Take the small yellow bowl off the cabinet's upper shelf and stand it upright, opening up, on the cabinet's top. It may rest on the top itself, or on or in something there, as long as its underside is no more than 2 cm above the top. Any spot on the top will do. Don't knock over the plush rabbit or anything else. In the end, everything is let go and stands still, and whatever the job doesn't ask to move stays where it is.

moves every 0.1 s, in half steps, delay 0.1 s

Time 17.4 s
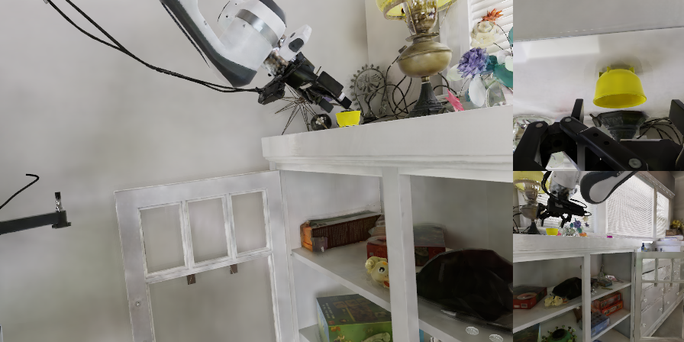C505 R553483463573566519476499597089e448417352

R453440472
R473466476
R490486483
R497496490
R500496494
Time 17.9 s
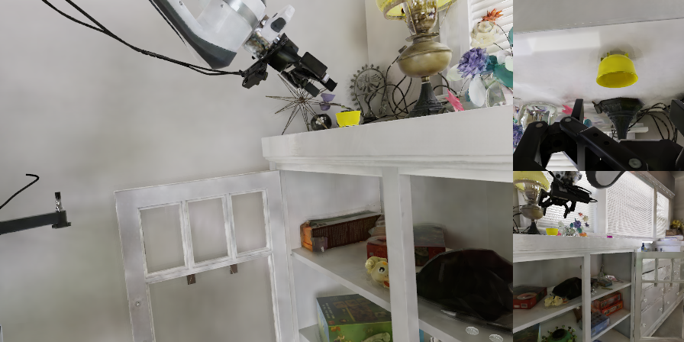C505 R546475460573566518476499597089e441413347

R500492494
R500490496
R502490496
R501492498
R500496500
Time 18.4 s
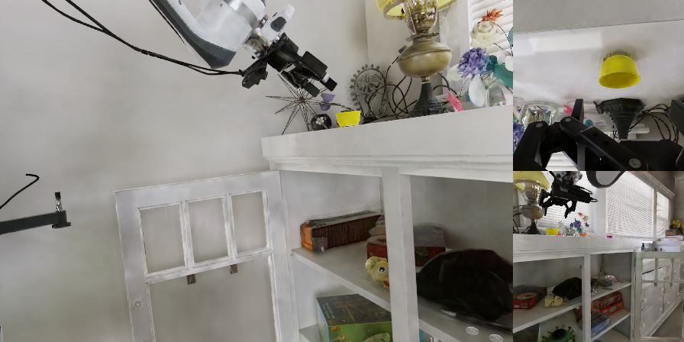C505 R546474459573566518477500597089e441412347

hold
hold
hold
hold
hold
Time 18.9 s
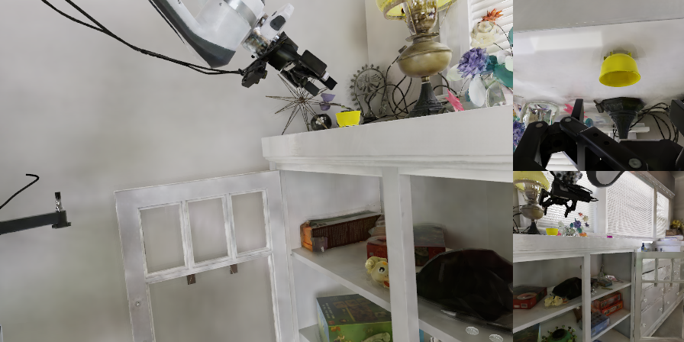C505 R546474459573566518476500597089e440412347

hold
hold
hold
hold
hold
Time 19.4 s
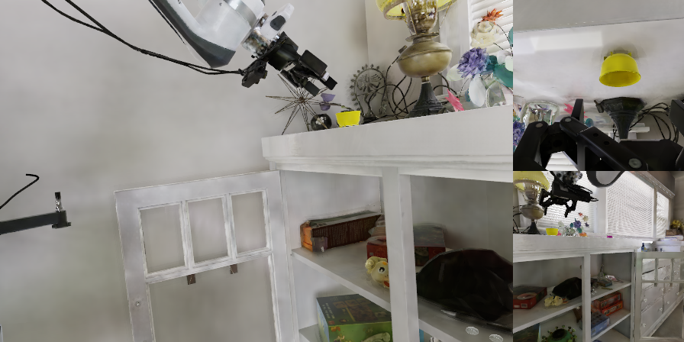C505 R546474459573566518477500597089e440412347

hold
hold
hold
hold
hold
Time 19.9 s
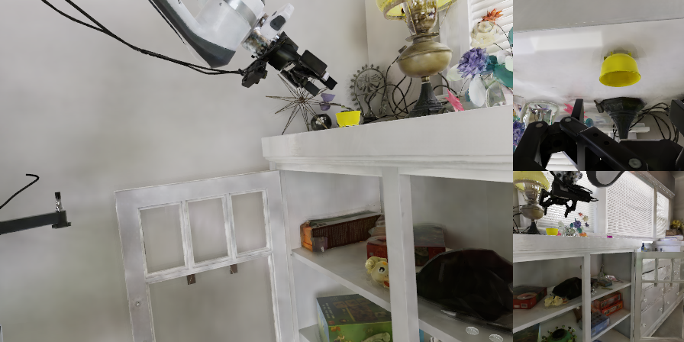C505 R546474459573566518477500597089e440412347

done
